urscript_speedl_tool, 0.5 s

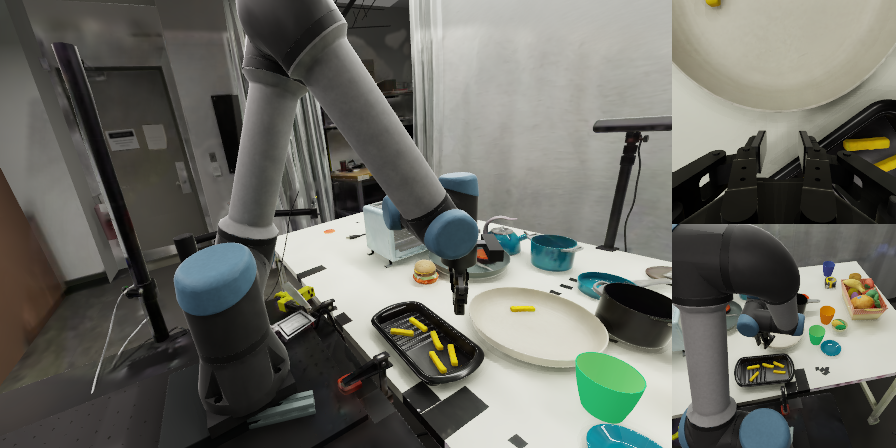R 235 410 555, 0 100 0, -29 0 -96, 30. Camera 478, -4 30 95, 99 14 0

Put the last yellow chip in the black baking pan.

speedl(in_tool([0.180, -0.073, 0.006, 0.00, -0.01, -0.09]), a=5)
rq_move(166)
